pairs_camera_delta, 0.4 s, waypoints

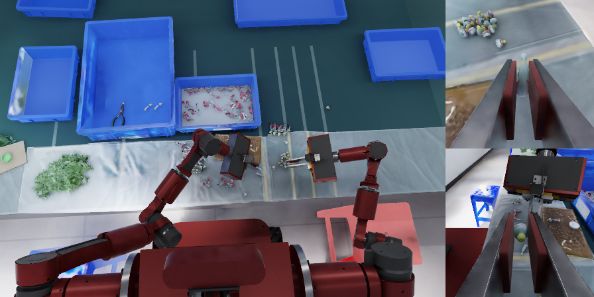R 241 54 1160, -94 17 30, -6 -94 34, 11. L 124 71 1269, 69 38 61, -24 92 -30, 9. Camera 1284, 1 -34 -94

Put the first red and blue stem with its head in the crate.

R: position x=-74 y=+12 z=+28 rotation rx=+0.0 ry=+0.4 rz=+0.1 grip=-11 | L: position x=-42 y=+8 z=-38 rotation rx=-3.9 ry=+21.6 rz=-19.0 grip=-9
